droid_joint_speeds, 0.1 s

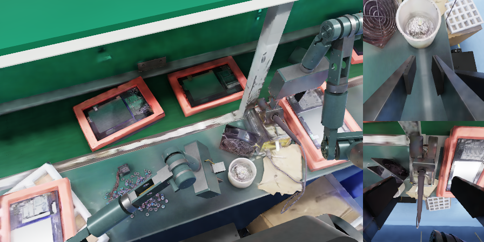R joints -57 72 99 -114 20 147 -2, 430 -409 235, 2 1 -100, 2 -100 -1, 80. L joints -112 -109 162 -88 -24 83 17, 311 -149 88, -4 -50 -87, -99 11 -1, 23. Camera 63 51 950, 48 -16 -86, -31 -95 0

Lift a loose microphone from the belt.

[0.00, 0.00, 0.00, 0.00, 0.00, 0.00, 0.00, 0.00, -0.22, 0.07, 0.20, 0.00, -0.03, 0.86, -0.19, 0.71]
